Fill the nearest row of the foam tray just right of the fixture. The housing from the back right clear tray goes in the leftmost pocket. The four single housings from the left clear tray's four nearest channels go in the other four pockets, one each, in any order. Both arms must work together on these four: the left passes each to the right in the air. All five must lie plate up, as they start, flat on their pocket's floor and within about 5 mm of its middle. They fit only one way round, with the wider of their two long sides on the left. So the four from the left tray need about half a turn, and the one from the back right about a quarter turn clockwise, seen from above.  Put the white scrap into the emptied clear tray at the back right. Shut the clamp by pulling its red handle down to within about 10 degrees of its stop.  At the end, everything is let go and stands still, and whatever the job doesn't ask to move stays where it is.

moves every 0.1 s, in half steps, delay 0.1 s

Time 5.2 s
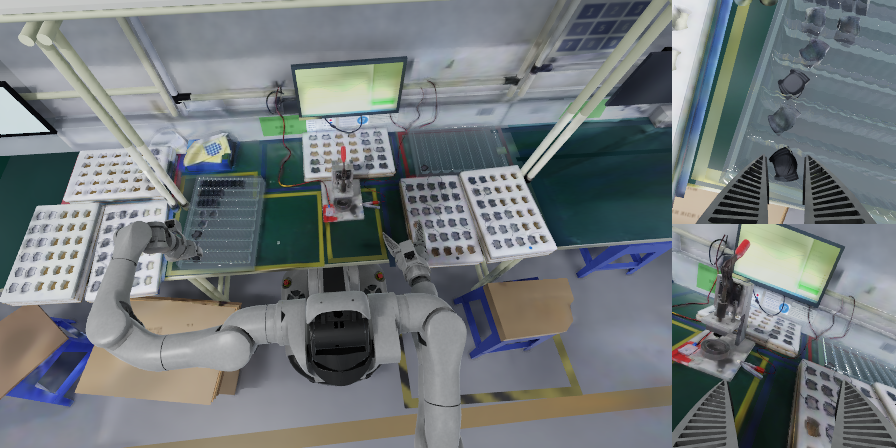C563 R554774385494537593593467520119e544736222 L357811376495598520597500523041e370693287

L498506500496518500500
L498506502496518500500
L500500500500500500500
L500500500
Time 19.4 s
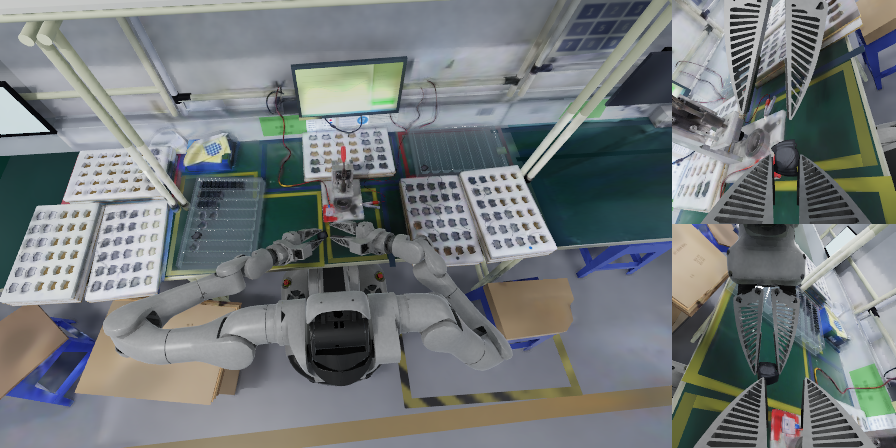C563 R492781386425549545497430571040e595763276 L485791388559558556506566426027e370706294

R500500506 L510458533512504501500
R502500504 L502488508
hold
hold
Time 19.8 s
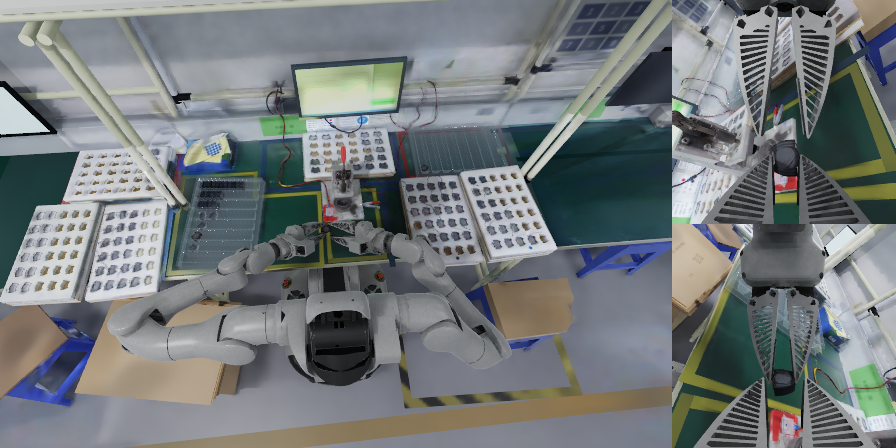C563 R492781387426549546497429571040e595763276 L486786392560555558505570429027e370708295

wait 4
R498502500
R494504502
R490506503
R486510507
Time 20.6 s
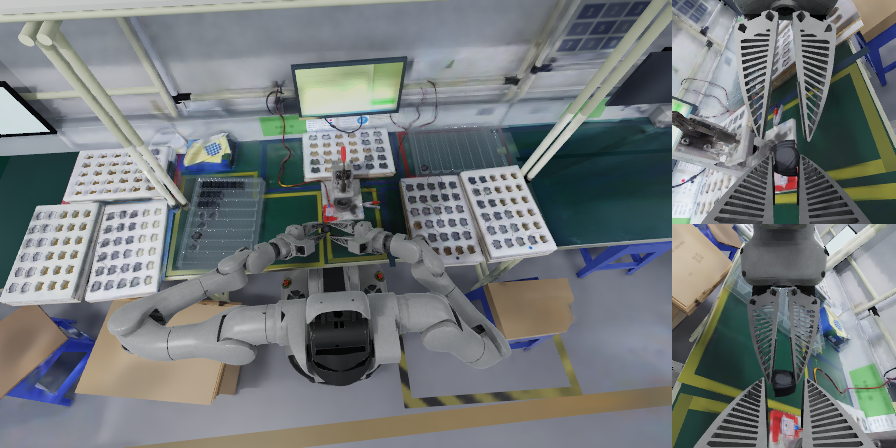C563 R491782387426549546497429571040e595764277 L486786392560555558504570429027e370708295

R485510509
R485508509
R492504508498500500479
R496500506498500500479
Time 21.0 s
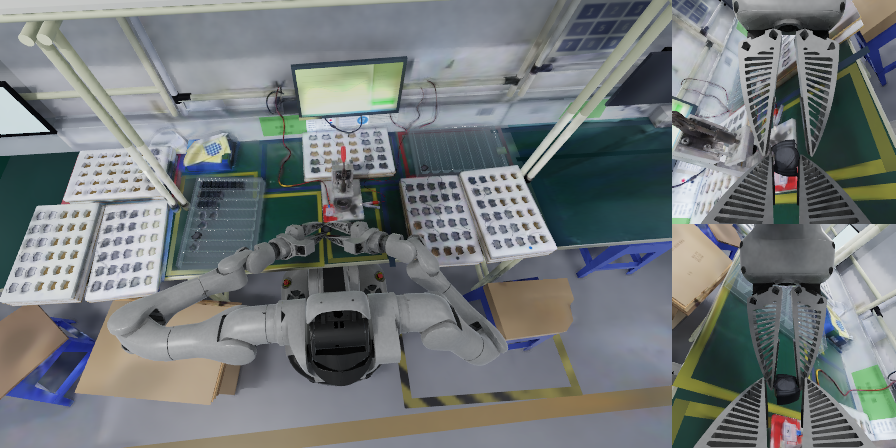C563 R488784389426549546497429571027e594765279 L486786392560555558504570429027e370708295

R496500502500500500491
R496500500500500502495
R498500498500500502495
R498500498500500500495
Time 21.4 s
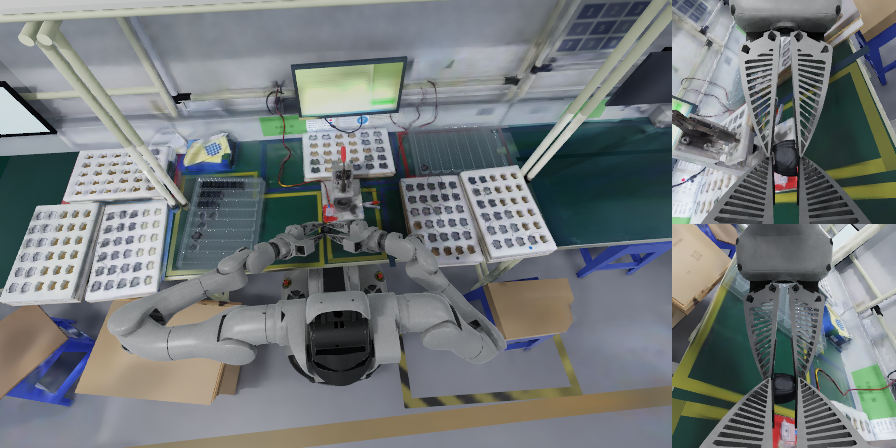C563 R488784389426549546497429571025e593765280 L486786392560555558504570429027e370708295

R498500498498500500505
hold
hold
hold
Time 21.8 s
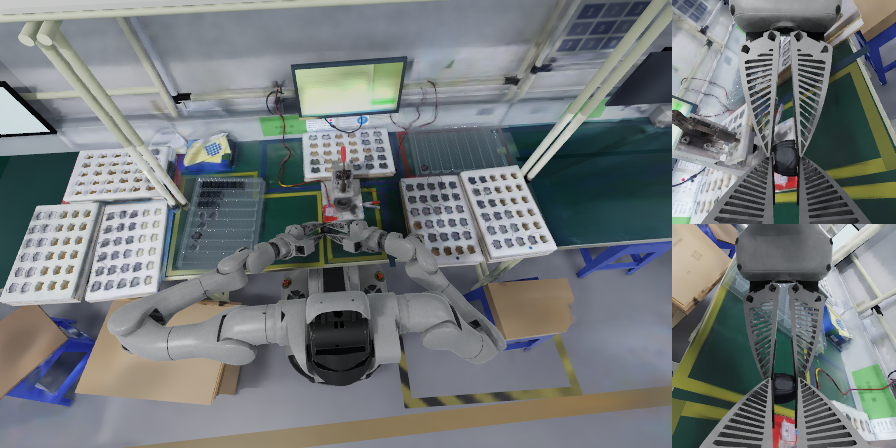C563 R488784389426550546497430571025e593765280 L486786392560555558505570429027e370708295

hold
L502500500502500500516
L502500500502500500516
L500498500500500500510
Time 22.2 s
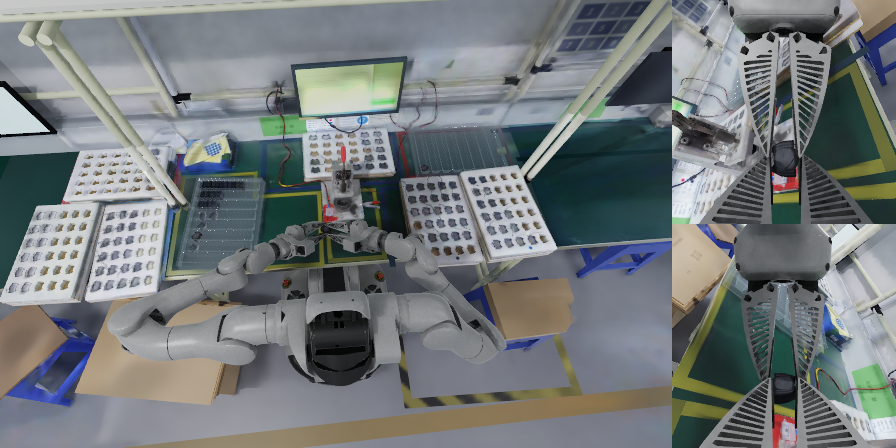C563 R488784389426550546497430571025e593765280 L486786392560555558504570429040e370708295

R498498496 L498500502
R498498496 L500504498
L500504498
hold
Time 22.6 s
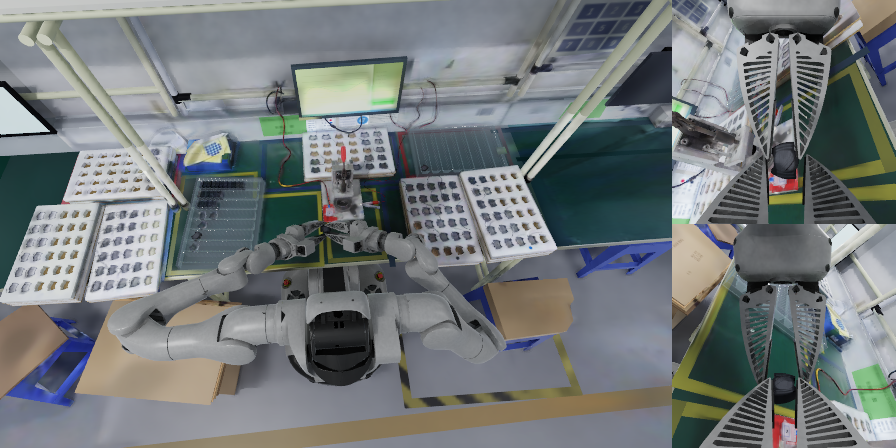C563 R488784389426550545497430571025e593765280 L486786392560555558505570429040e370708295

hold
L494498498
L490494493
R506498496 L477498479496496498500e497516444
R514496495 L463498474492492496500e497558404
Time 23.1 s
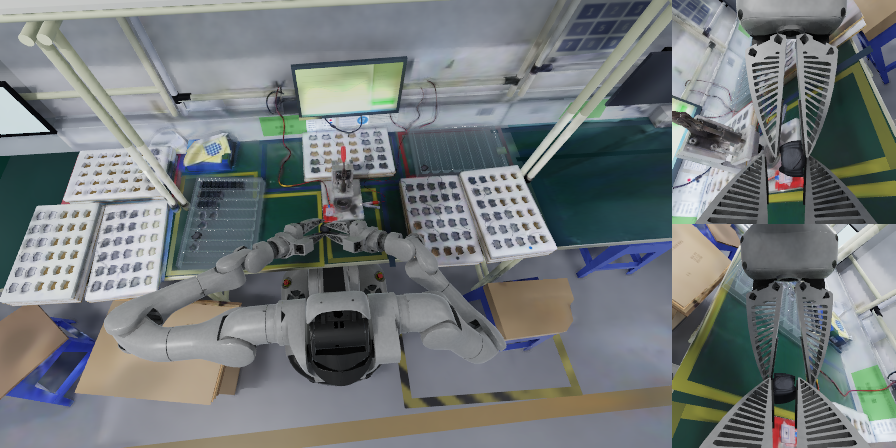C563 R488783389426549546497429571025e594765278 L484781393560554559504572431042e370708289

R539496484498504504500 L437510474483476487500
R557488479500508508500 L423506484479468481500
R586502473495520516500 L406512497475460477500
R610510474491530522500 L402518504473454474500
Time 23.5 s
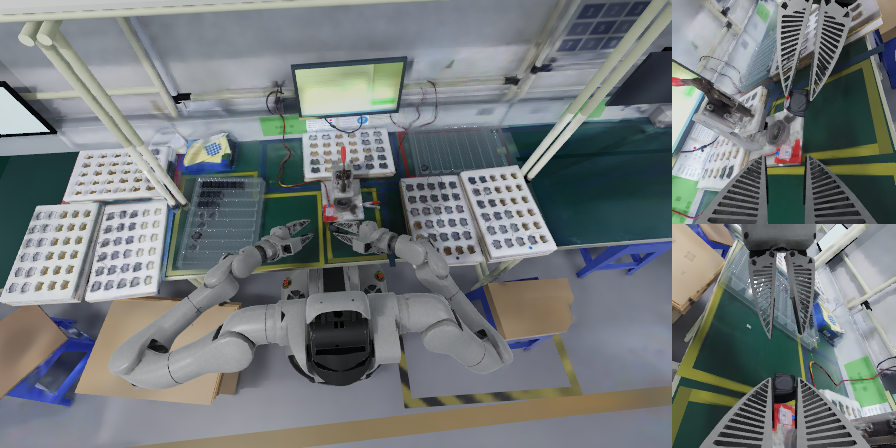C563 R501779387427545552507429570025e593761266 L468782391553555564526561426042e371718270

R628526473488538527500 L397516510473450474500
R640528476488542531500 L397512512473450474500
R645530478486544531500 L395510514475452475500
R647528482488544531500 L395506518475452475500
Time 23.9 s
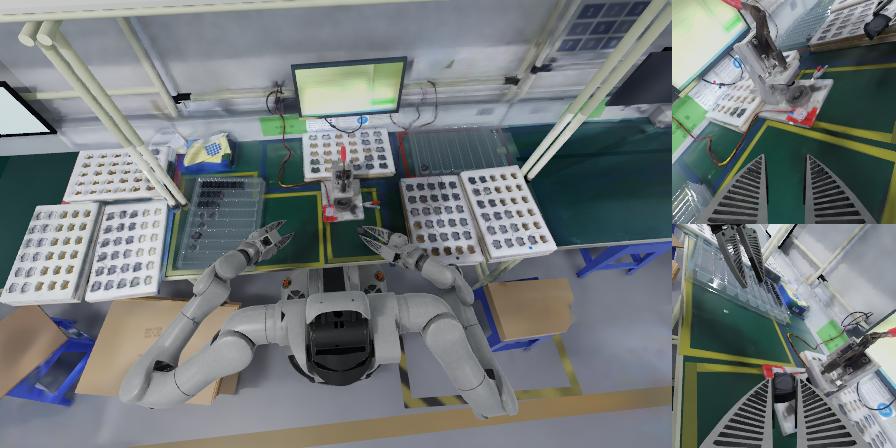C563 R528783384436535568540440569025e584753243 L446785394540560570561540431042e376726259

R649526484490546531500 L395506518475452475500
R651526487490546531500 L393504522477452477500
R653524487490546529500 L392504524477452477500
R653522489490546529500 L390500526477452477500
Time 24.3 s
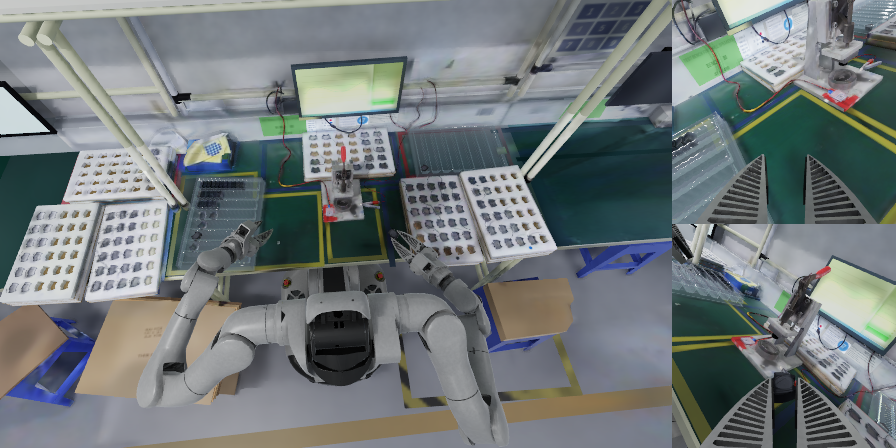C563 R559787382453527584573457554025e574748233 L425788396527567569586515451042e379735259

R651520489490544529500 L384496533479452483500e500538568
R653522489490544529500 L379494541479454487500e468476574
R653524487490546529500 L365494546478460497500
R653524487490546529500 L345498551476460503500e441394589
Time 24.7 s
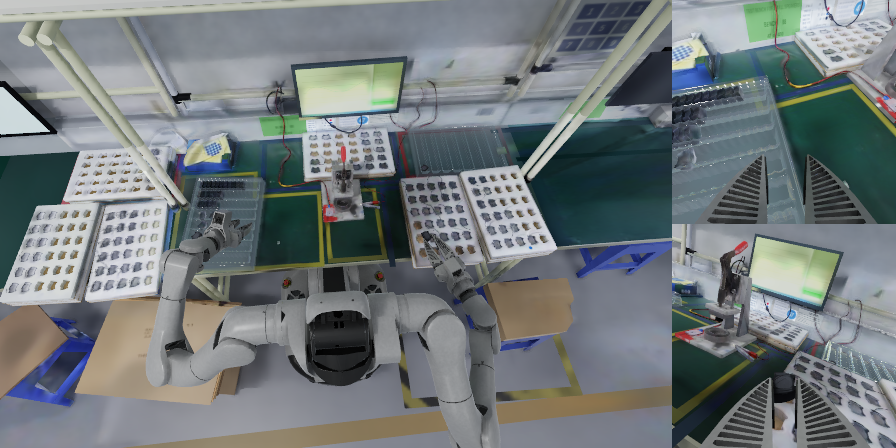C563 R593790380479525595595482526025e568748231 L400790403513578562598499482042e375732273

R647524490492542528500 L341504541474466507500e451386579
R641524492493540526500 L352502530478474507500
R620530495495530520500 L380512503480488505500
R600536498495520514500 L397518484482496503500e491406526
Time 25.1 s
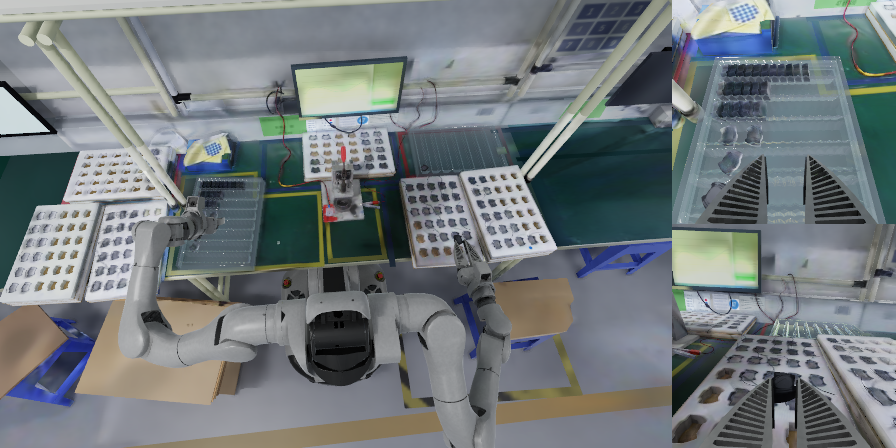C563 R617795378497528596600498504025e568750233 L375793406502586550600500496042e369716284

R572536504498510506500 L412528469480498503500e495406522
R550534507 L416538459478498505500
R534522508 L436536456480498503500
R524510507 L450530459482500503500
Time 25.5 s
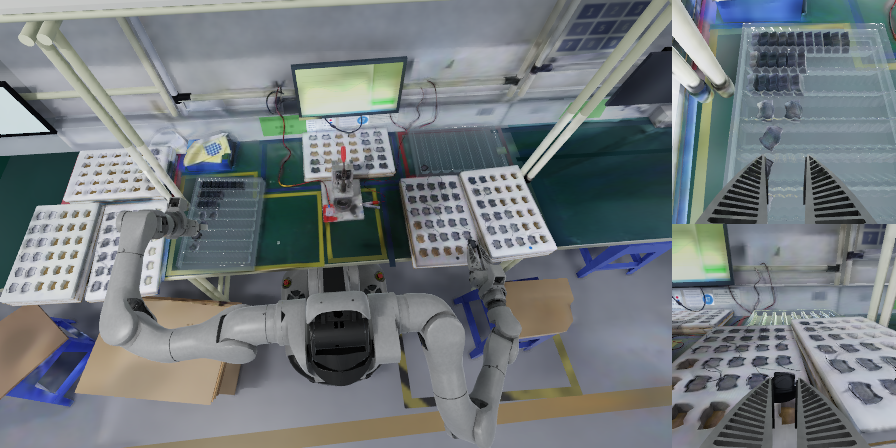C563 R629802378501529596600502499025e571754238 L360799399501593538600500497042e369702290

R512502505 L462530462482500503500
R506498504 L468524468484500503500
R502496504 L481506487492500502500
R502496502 L484490503
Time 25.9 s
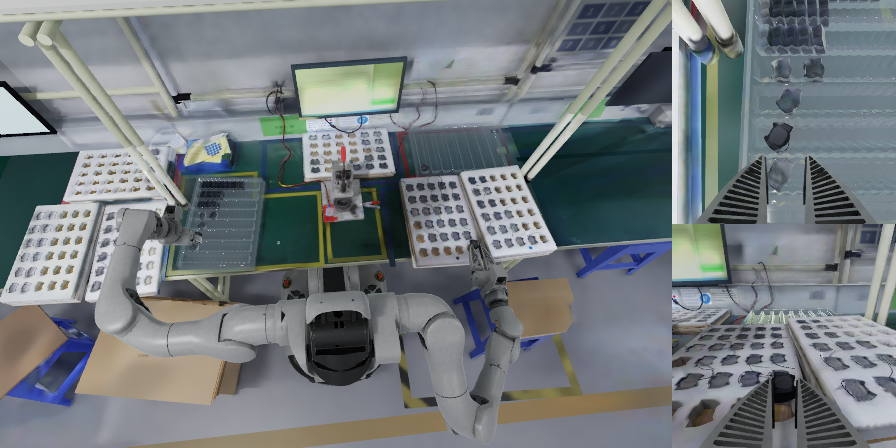C563 R630803379500529596600502499025e572755239 L355806391501596526600500497042e370697294

R502496502 L490496501
R502498502 L498506494
L498504494
L498504496
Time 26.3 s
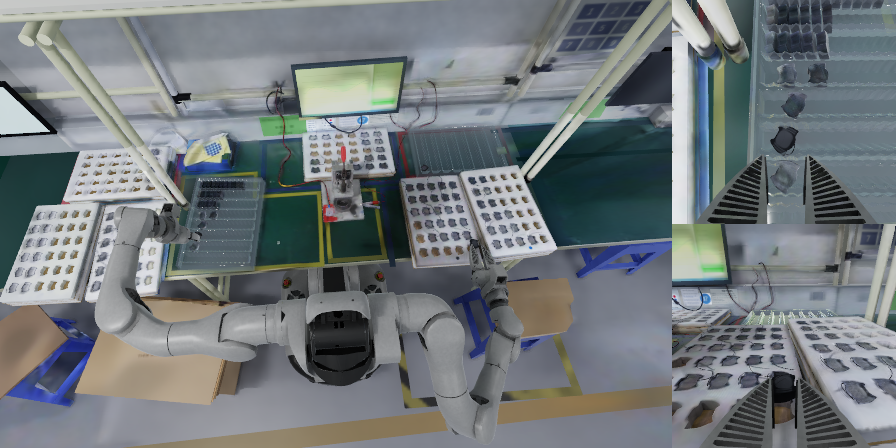C563 R630802379500528596600501499025e572755239 L354805392500596527600501497042e370697294

L498504498
hold
L500496502
hold
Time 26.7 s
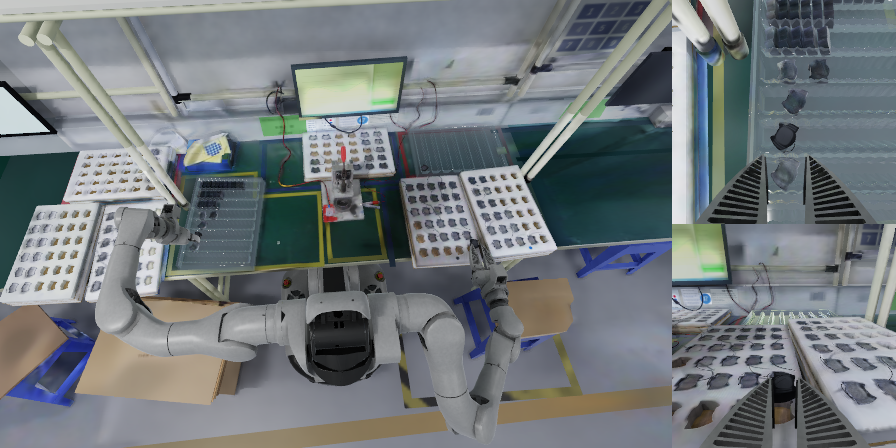C563 R630803379500528596600501499025e572755239 L354805392500596527600501497042e370697294

L500504498
L500504498
L500496504
L502496502
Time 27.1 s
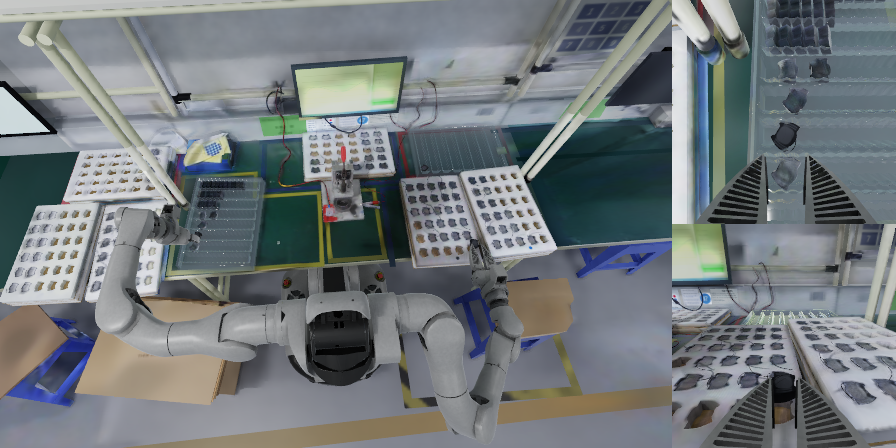C563 R630803379500528596600501499025e572755239 L354805391500596527600501497042e370697294

hold
L502504496
L500504496
hold
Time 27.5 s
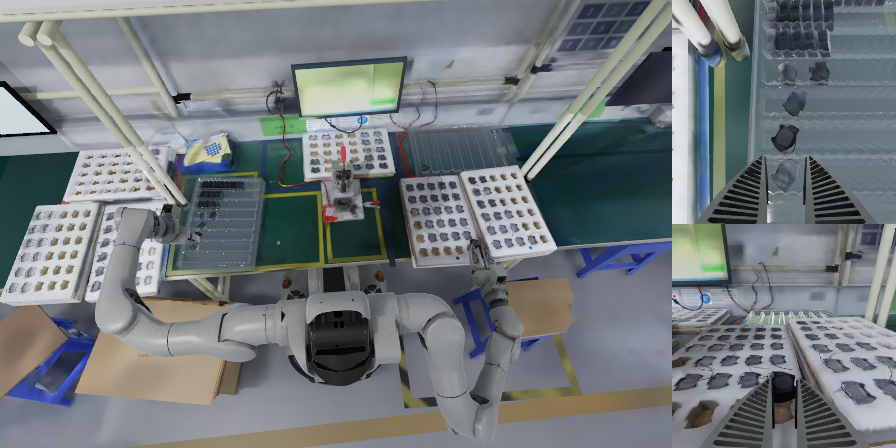C563 R630803379500528596600501499025e572755239 L354805391500596527600501497042e370697294

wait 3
R500502500 L498500496498500500500
R500502498 L498500492
R498506496 L497502488496498500500
R496510492500498500500 L499514480492500502500
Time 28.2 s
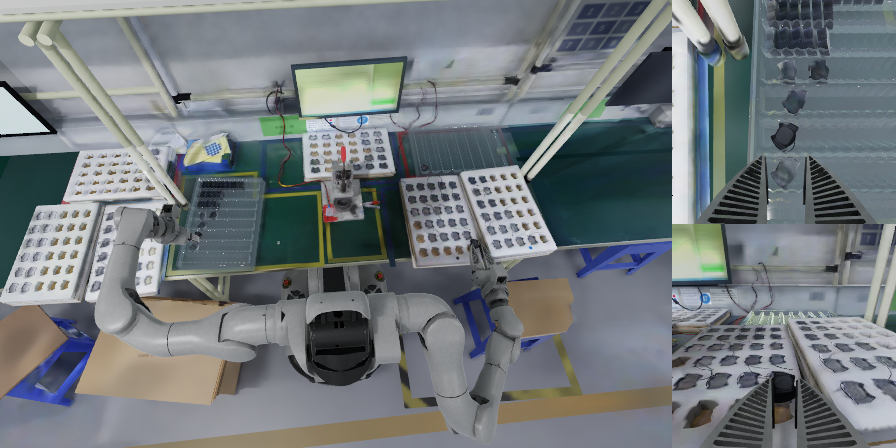C563 R631803379501528596600500499025e572756240 L354806389500597525600500497042e370697295

R495514490500496502500 L499514488494500502500
R494514492 L498508500496500500500
R496508496500498500500 L498506502
R494506498 L495490516
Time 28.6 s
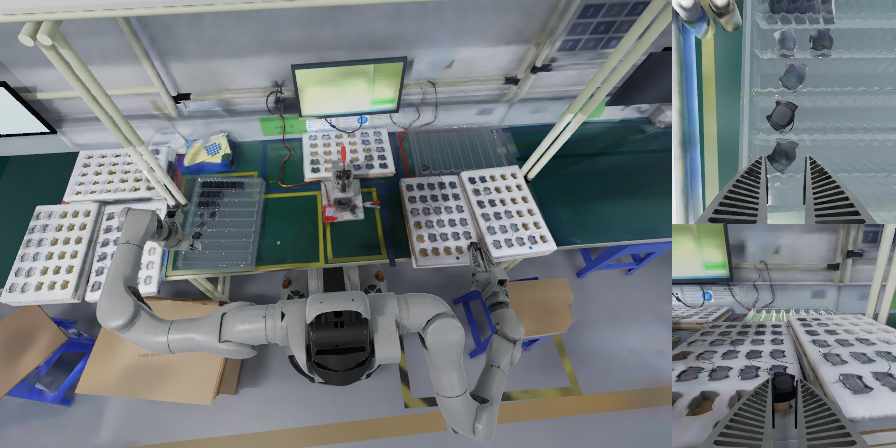C563 R631805377499528596600500501025e572756240 L354810386501598520600500497042e370698296

R494506498 L496498508
R492504500 L496500504
R492504500 L496498506
R494504500 L498498506
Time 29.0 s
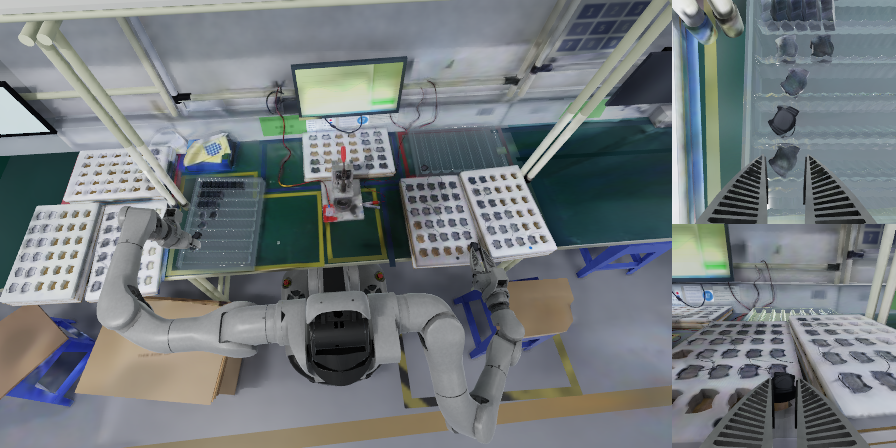C563 R631805377499528596600500501025e572756240 L354810387500598520600500497042e370698297

R494504502 L498498504
R496502500 L496498504
hold
hold
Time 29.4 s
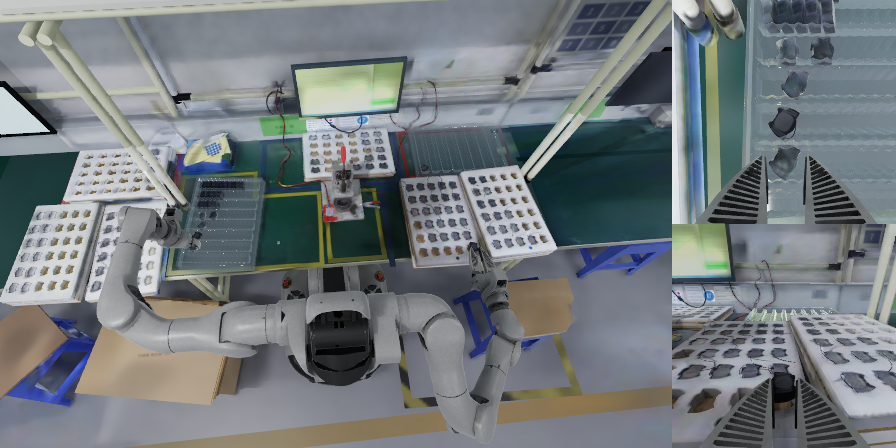C563 R630805377499528596600500501025e572756240 L354810387500598520600500497042e370698297

hold
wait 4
R500502500500498500500
R500504498
R502504500
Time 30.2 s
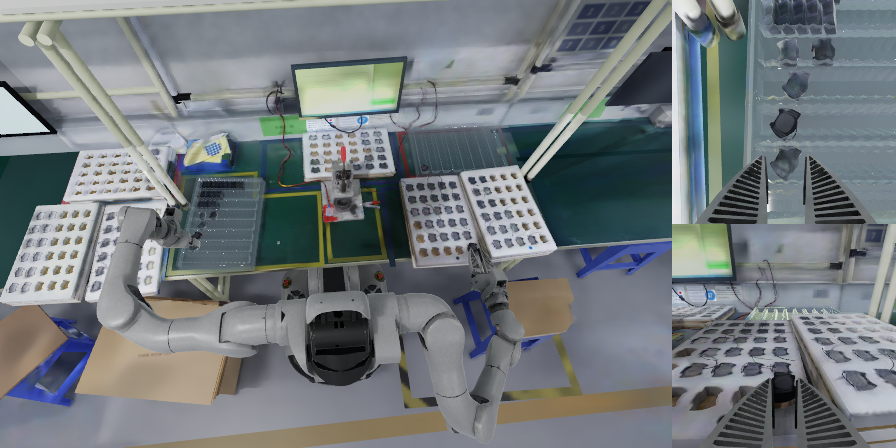C563 R630806376498529596600501502025e572756240 L354810387500598521600500497042e370698297

R500502500
R498504502
R500504502
R500504502
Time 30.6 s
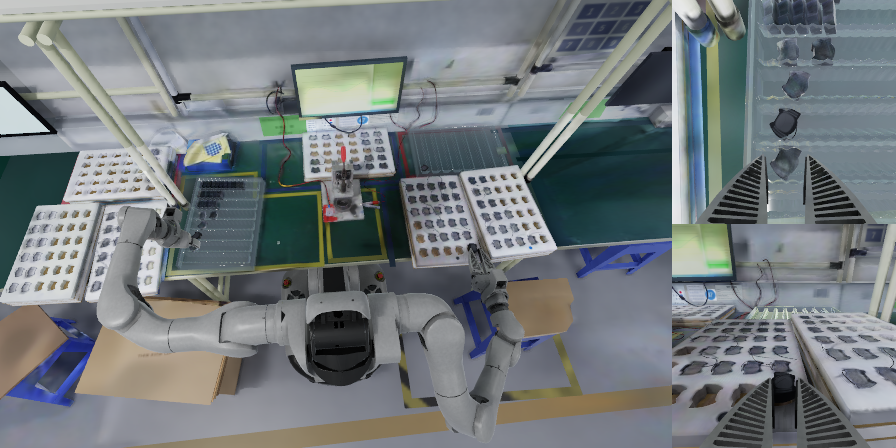C563 R630807376498529596600501502025e572756240 L354810387500598521600500497042e370698297

R500504500
R500504500
R500504502
R500504502
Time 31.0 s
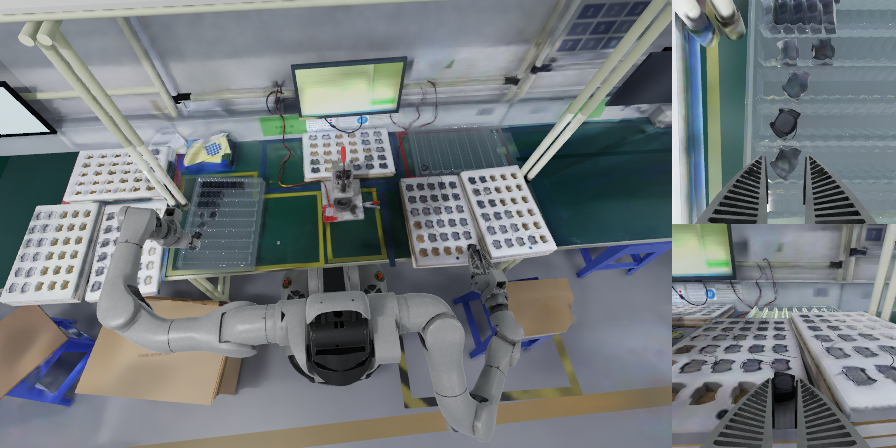C563 R630807376498529596600501502025e572757241 L354810387500598521600500497042e370698297

R500504502
hold
hold
hold
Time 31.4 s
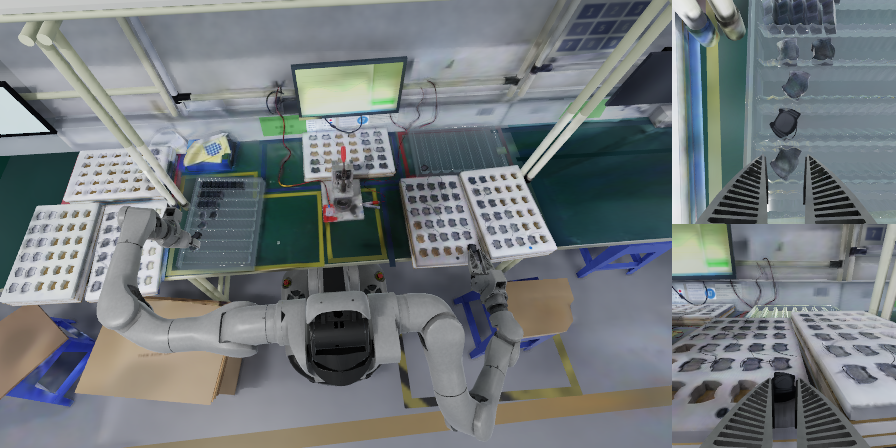C563 R630808376498528596600501502025e572757241 L354810387500598521600500497042e370698297

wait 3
L500504500498500500500
L500510500
L501496510
L502504502
L500510498498500500500
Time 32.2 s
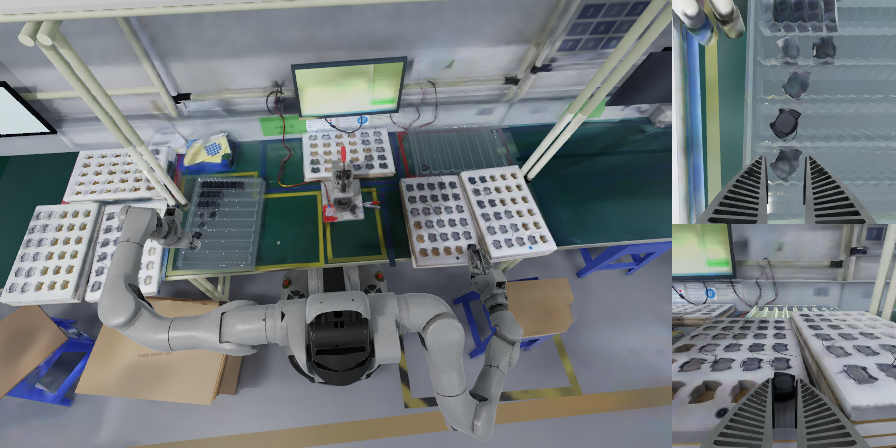C563 R630808377498528596600501502025e572757241 L354811387500598520600500497042e369699298

L500508498e498516504
L500500504
L504506502
L504508500
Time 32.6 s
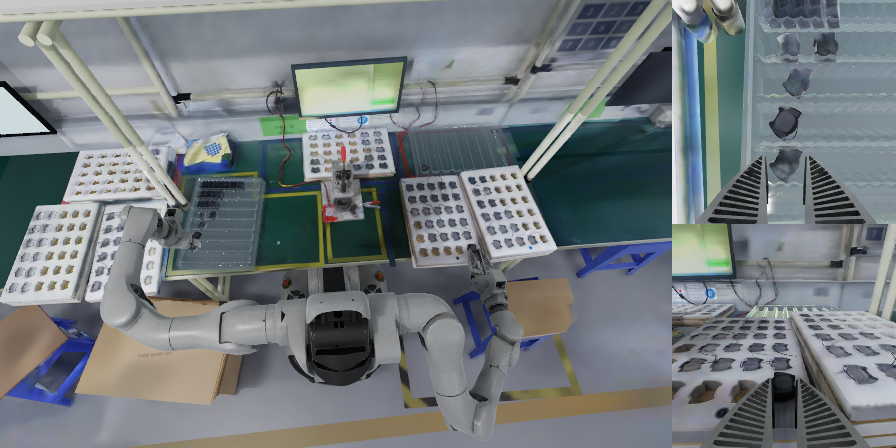C563 R630808377498528596600501502025e572757241 L354812388500598519600500497042e369701298

L502508498
L500506498
L500504498
L500504498
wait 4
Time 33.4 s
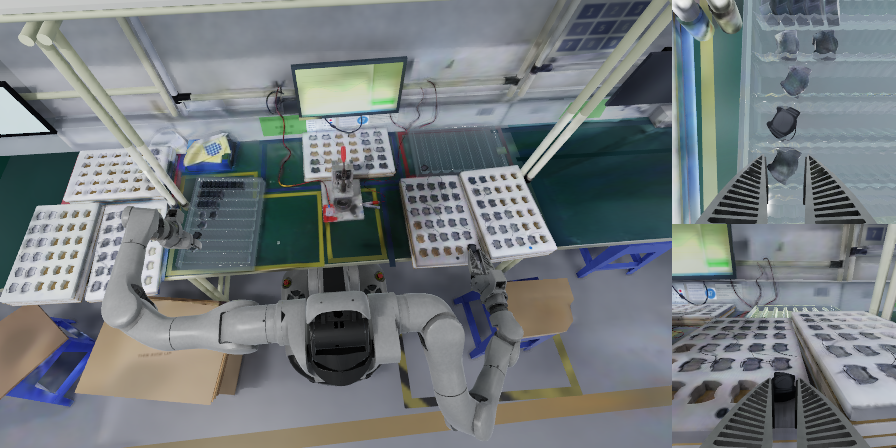C563 R630808377498528596600501502025e572757241 L354813387500598519600500497042e369701298

hold
L500500498
hold
L500502494
L500502492
L501504490500500502480
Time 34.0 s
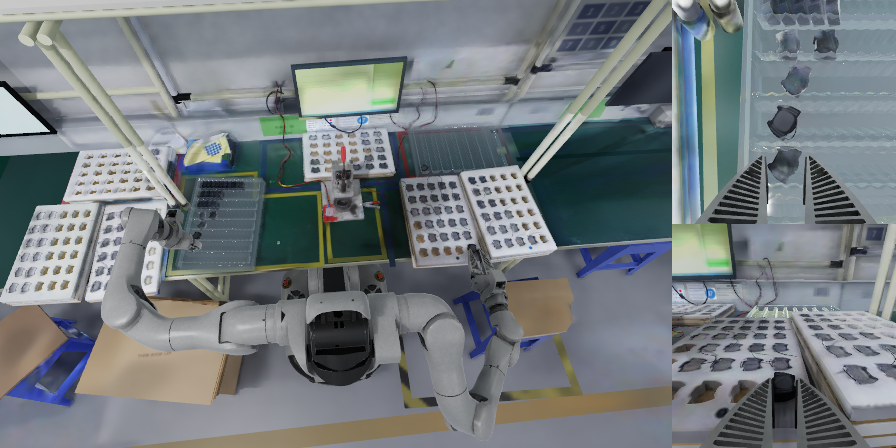C563 R630808377498528596600501502025e572757241 L354813387500598520600500497042e369701298

L501504490498500502480
L507506488498500498490
L506504494498500498491
L506506492498500498491
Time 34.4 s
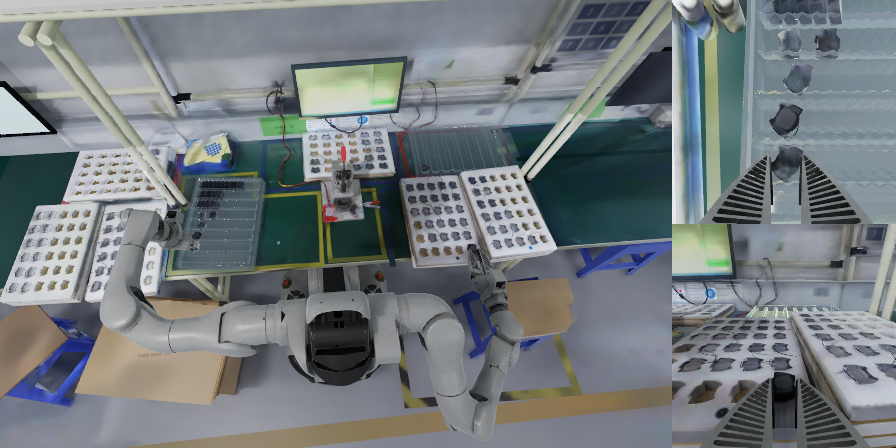C563 R630808377498528596600500502025e572757241 L353813386499598520600502497032e369701297

L504502496
L504504494
L504504496
L504504496
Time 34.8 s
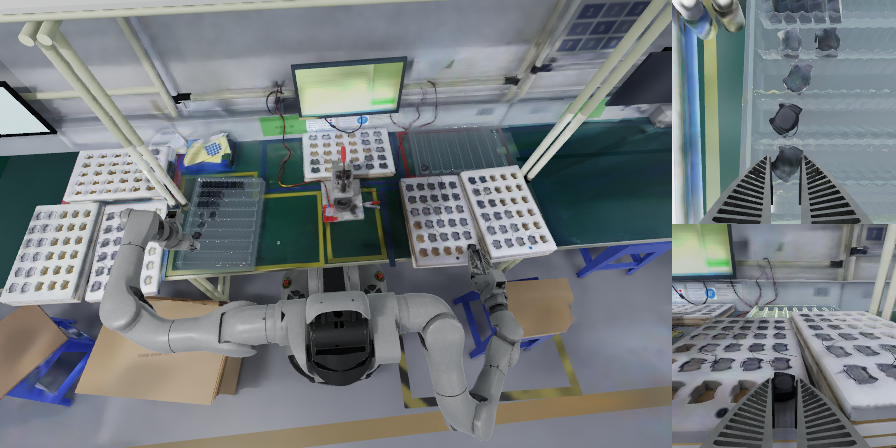C563 R630808377498528596600500502025e572757241 L353813386499598520600501497032e369700297

L504504496
L504504494
L504504494
L504504494
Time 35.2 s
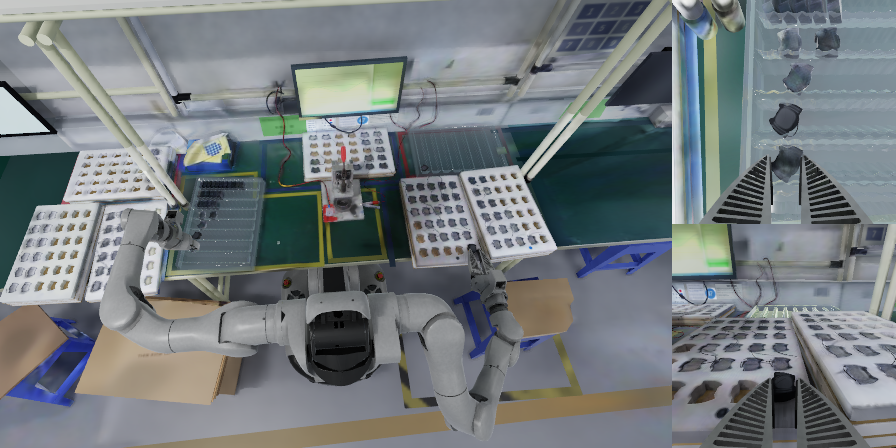C563 R630808377498528596600500502025e572757241 L353813386499598520600501497032e369700297

L504502496
L504502496
L504504496
L504504498
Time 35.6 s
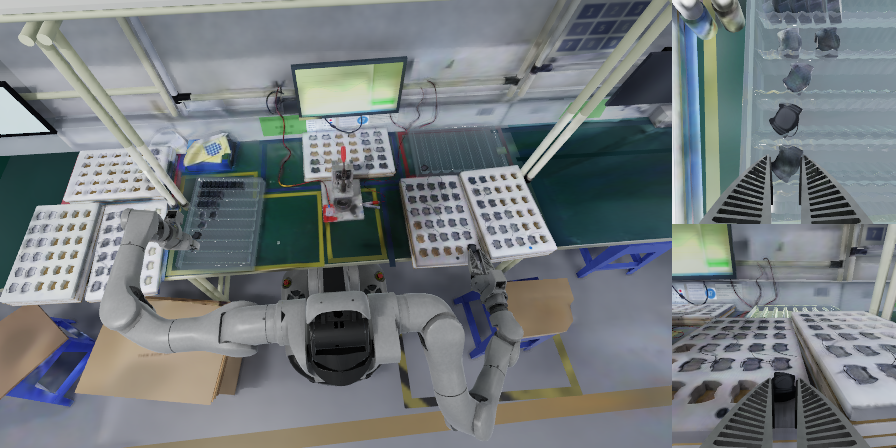C563 R630808377498528596600500502025e572757241 L353813386499598520600501497032e369700297

L504502498
L504502500498500500514
L504504502498500500511
L504500504500500498507
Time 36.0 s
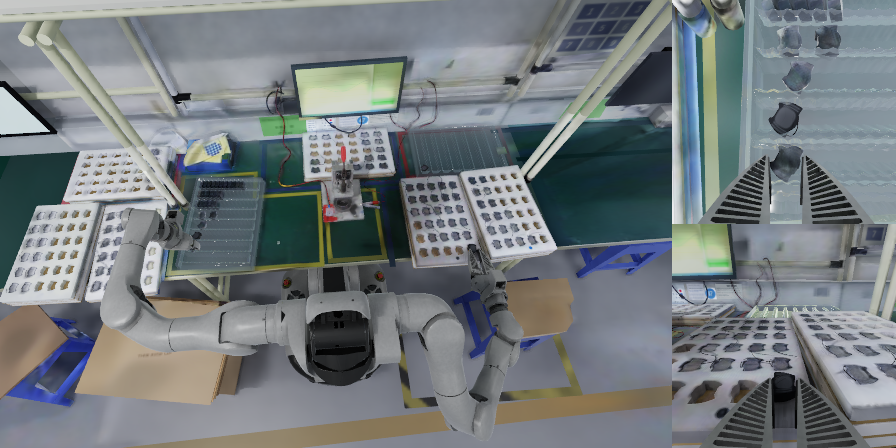C563 R630808377498528596600500502025e572757241 L354814386499598518600501497040e369701298

L502494508
L500496502
hold
L500500496
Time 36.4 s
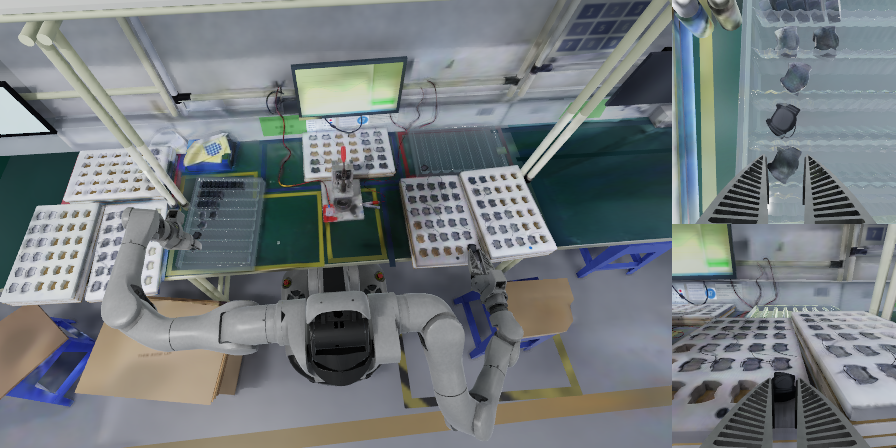C563 R630808377498528596600500502025e572757241 L354814387500598519600501497041e369701298

L502500496
L504502494
L504504494
L504502496498500498481
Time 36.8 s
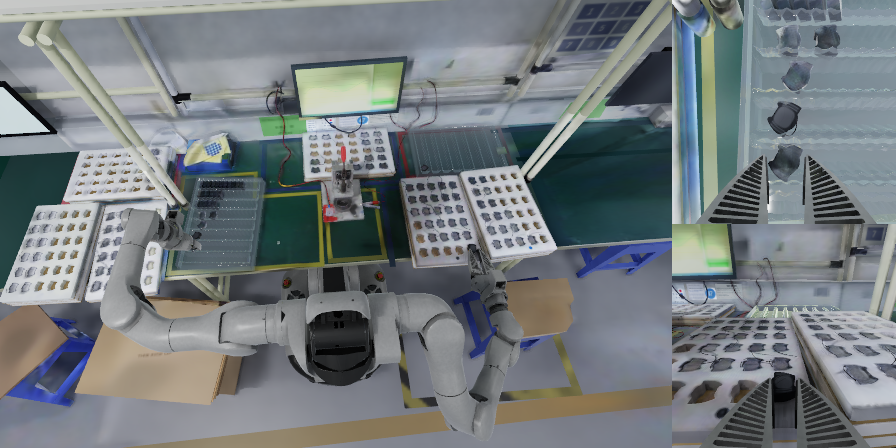C563 R630808377498528596600500502025e572757241 L354814386500598519600501497041e369701297

L504502498500500498481
L502496502500500500490
L502502496498500500491
L502496502500500500491
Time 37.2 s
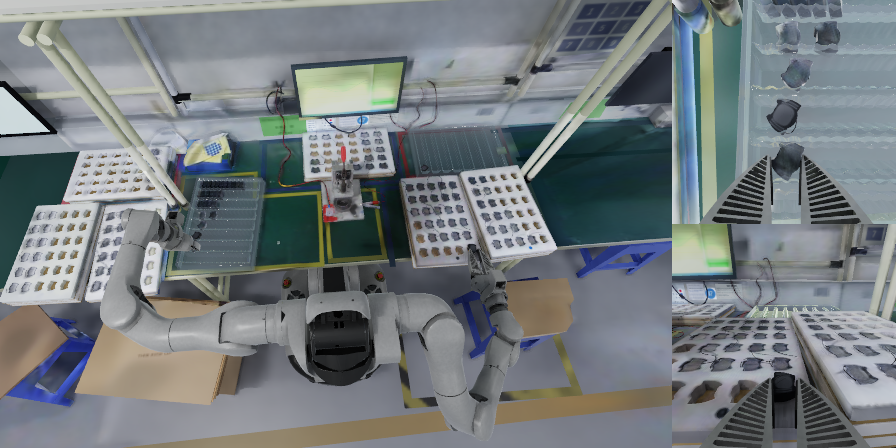C563 R630808377498528596600500502025e572757241 L354814386500598518600501497031e369701297

L502498500500500500491
hold
L502502498
hold
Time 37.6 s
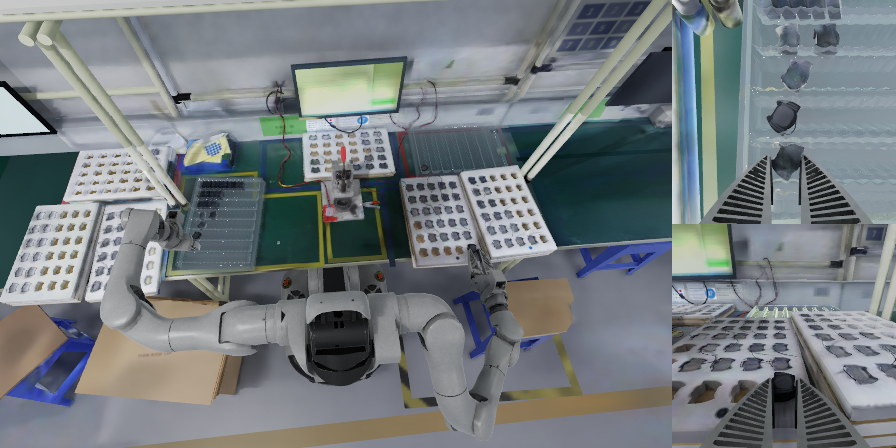C563 R630808377498528596600500502025e572757241 L354814386500598518600501497031e369701298

hold
hold
hold
R500502500500500502514 L500496500
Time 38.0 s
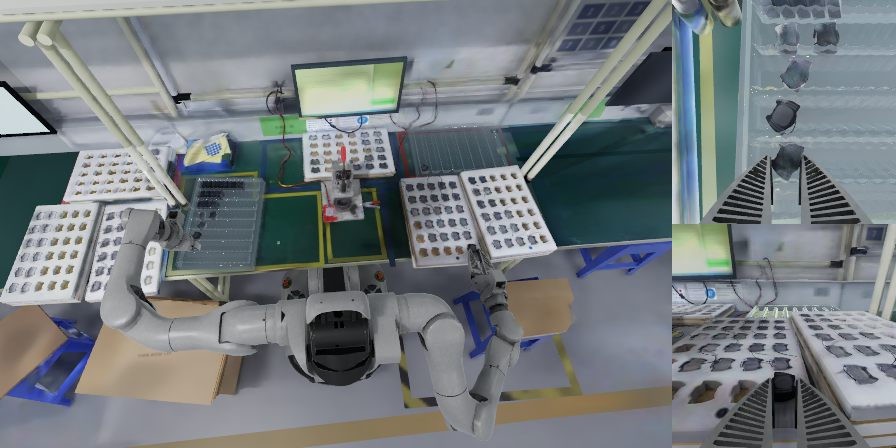C563 R630808377498528596600500502025e572757241 L354814386500598518600501497031e369700297

R500502500500500502512 L500492500502500500490
R500500500500500500507 L500478500504500498490
L498476492504500500490
L504466494512500501490e495526444
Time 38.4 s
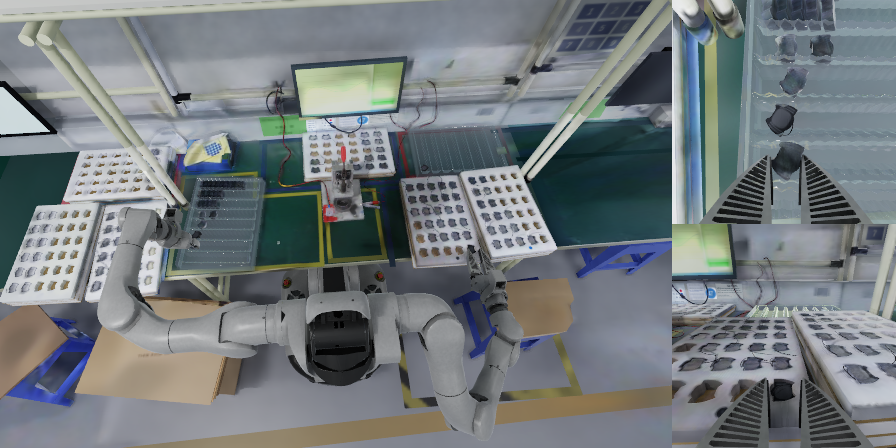C563 R630808377498529596600501502035e572757241 L354807389500597524600500498031e369700293

L515464489516502499490
R500494500 L541472486524502497490
R500488500 L562466502532502496490
R490472497 L596474507532508494490
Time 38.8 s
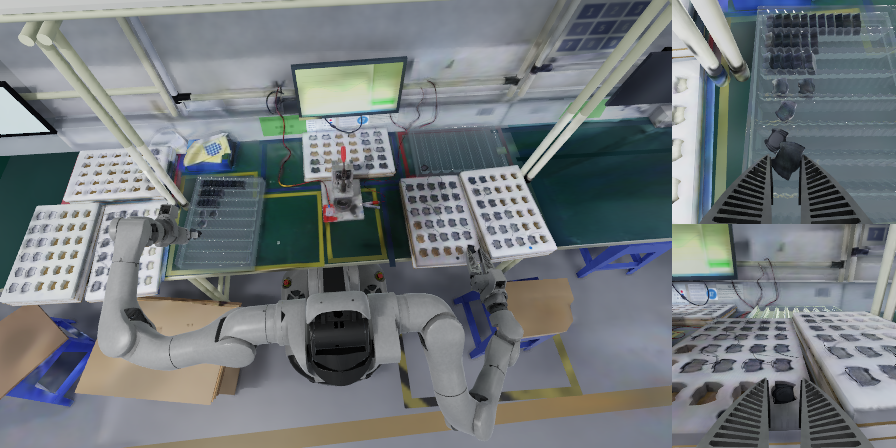C563 R628806377497528596600501503035e571756239 L363794392501589546600501495031e369710276

R480456495 L617474519532512494490e514548423
R446446491502496496507 L637478524528518494490e513518443
R420444489502492492507 L642496512520522495490
R392456490505482484500 L646496510518524497490
